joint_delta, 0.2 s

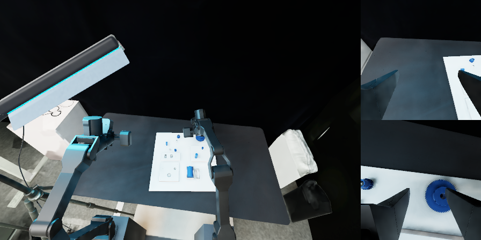R joints 11 133 113 -42 0 0, 553 -138 62, 47 9 -88, 20 -98 0, 50. L joints 1 69 75 -45 0 0, 352 253 287, 78 1 -63, 2 -100 0, 86. Camera -44 -67 861, 66 4 -75, 7 -100 1

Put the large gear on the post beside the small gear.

R495498491507499499499
